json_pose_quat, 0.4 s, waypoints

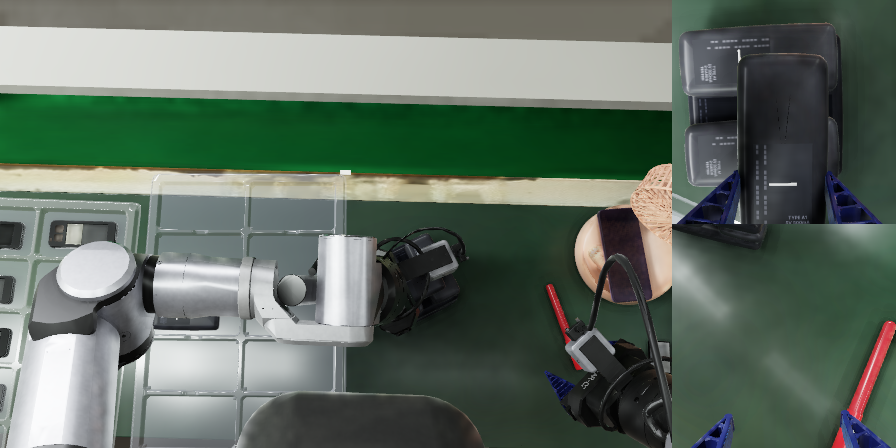R 198 -331 131, 38 38 -85, 71 -71 0, 57. L 295 -102 101, 15 -34 -93, -90 -43 1, 47. Camera 154 -9 1125, 23 1 -97, 2 -100 0
{"right": {"position": [0.198, -0.331, 0.131], "rotation": [0.106, -0.888, -0.366, -0.256], "gripper": 0.057}, "left": {"position": [0.295, -0.102, 0.101], "rotation": [0.106, 0.830, -0.525, 0.160], "gripper": 0.047}}

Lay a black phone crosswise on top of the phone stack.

{"left": {"position": [0.286, -0.113, 0.101], "rotation": [0.103, 0.835, -0.516, 0.162], "gripper": 0.036}}
